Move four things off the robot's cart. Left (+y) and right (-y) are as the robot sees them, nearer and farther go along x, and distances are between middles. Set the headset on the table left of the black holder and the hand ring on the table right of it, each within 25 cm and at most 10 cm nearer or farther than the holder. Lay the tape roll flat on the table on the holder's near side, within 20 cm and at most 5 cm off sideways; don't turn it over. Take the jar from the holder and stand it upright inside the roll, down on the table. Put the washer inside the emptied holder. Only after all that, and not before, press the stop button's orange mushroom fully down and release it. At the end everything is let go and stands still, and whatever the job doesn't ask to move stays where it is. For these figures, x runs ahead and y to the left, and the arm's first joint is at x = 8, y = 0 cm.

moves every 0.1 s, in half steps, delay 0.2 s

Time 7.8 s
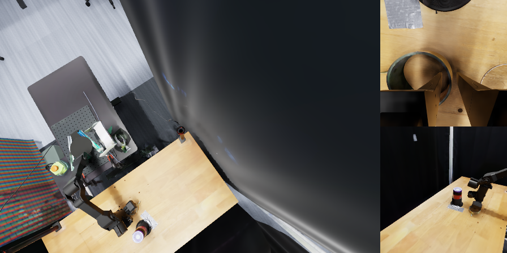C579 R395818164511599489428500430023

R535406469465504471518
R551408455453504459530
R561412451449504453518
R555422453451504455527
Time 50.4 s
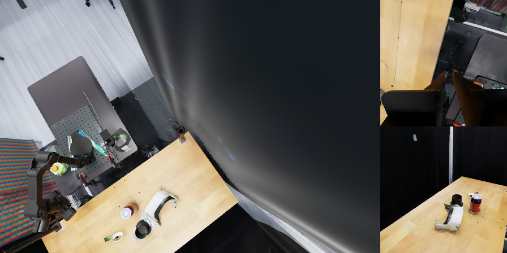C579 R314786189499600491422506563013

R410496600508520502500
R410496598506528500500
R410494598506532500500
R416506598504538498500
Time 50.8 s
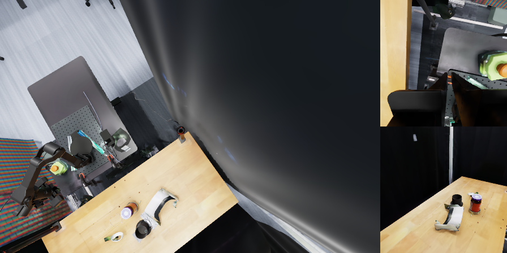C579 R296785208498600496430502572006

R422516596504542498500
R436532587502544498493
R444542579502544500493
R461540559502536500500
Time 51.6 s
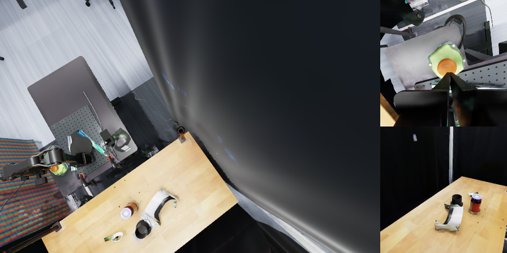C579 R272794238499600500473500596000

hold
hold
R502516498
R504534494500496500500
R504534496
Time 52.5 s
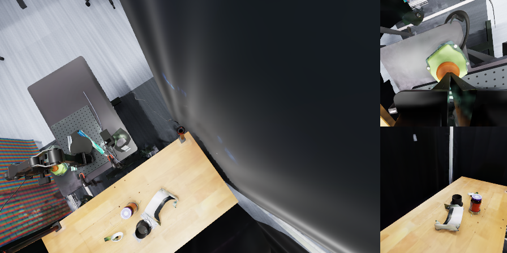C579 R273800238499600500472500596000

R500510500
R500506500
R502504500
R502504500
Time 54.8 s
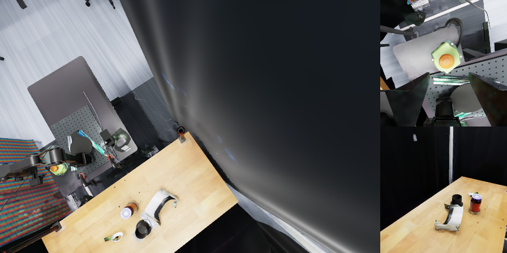C579 R273783238499600500471500596084

hold
hold
hold
hold
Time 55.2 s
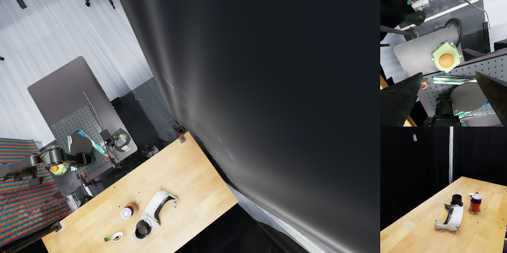C579 R273783238499600500471500596086

hold
hold
hold
hold
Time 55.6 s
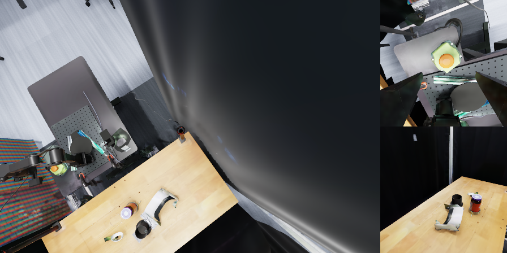C579 R273783238499600500471500596086

hold
hold
hold
hold
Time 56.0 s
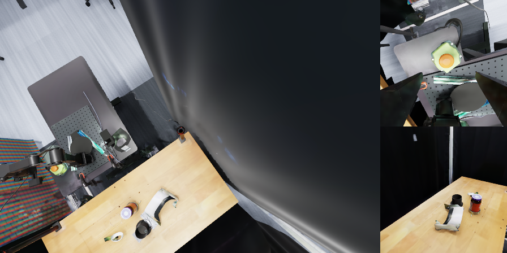C579 R273783238499600500471500596086

done
